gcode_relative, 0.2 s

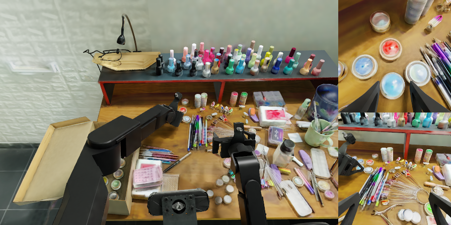R 446 -227 158, 95 1 -32, 1 -100 1, 99. L 657 -63 24, 50 -41 -77, -62 -78 1, 43. Camera -42 19 855, 66 -4 -75, -9 -100 -2

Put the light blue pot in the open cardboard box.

T1 G91 G1 X0.0 Y0.0 Z0.0 A0.0 B0.0 C0.0 S98.6
T2 G91 G1 X1.9 Y-0.9 Z0.0 A0.0 B0.0 C0.0 S42.1
